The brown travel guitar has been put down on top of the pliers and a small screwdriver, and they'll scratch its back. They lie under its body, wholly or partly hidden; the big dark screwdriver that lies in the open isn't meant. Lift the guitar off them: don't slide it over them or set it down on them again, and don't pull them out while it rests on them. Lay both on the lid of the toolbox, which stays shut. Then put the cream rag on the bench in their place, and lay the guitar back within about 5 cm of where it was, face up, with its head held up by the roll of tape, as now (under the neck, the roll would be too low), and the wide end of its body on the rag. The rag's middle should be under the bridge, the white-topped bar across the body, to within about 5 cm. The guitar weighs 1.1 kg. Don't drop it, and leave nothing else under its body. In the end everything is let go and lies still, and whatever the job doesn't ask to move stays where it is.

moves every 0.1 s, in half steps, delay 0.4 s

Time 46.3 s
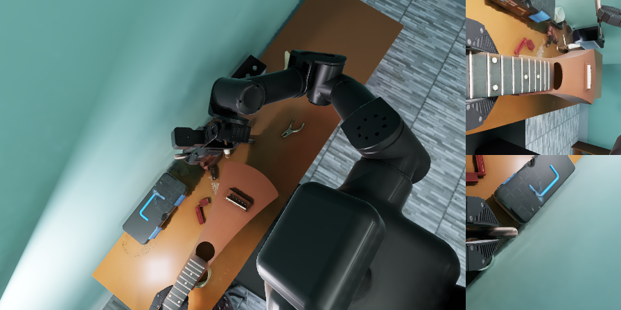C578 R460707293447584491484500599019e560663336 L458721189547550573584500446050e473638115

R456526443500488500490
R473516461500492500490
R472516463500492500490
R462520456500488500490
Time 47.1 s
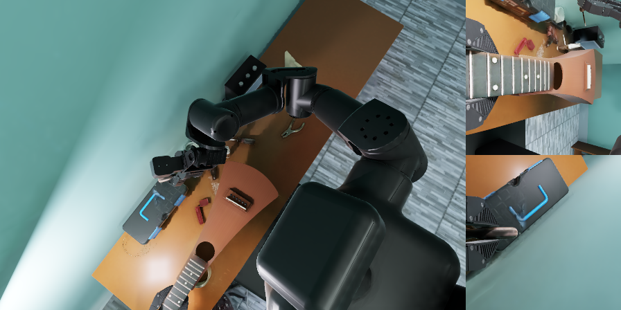C578 R446715276448584485472500596019e544665327 L458721189547550573584500446050e473638115

R475530464502490499490
R480528480
R485528487
R490528487
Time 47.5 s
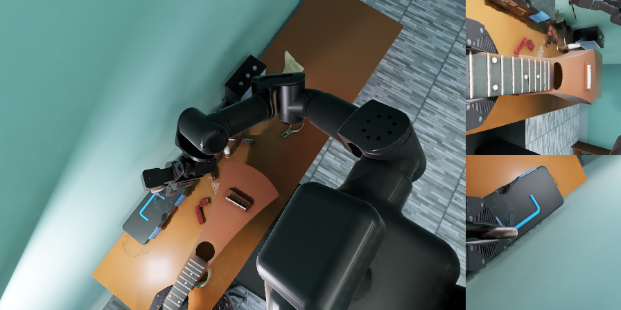C578 R439719268449584481466501594019e537665323 L458721189547550573584500446050e473638115

R493520488
R495518494
R496518495
R499518496
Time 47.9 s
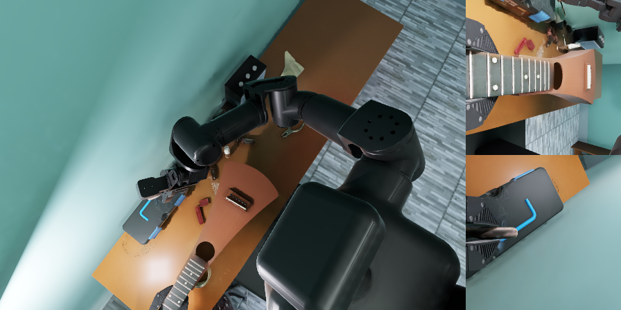C578 R435725264449584480463500593019e533665320 L458721189547550573584500446050e473638115

R501516494
R501514494
R499514496
R499514496
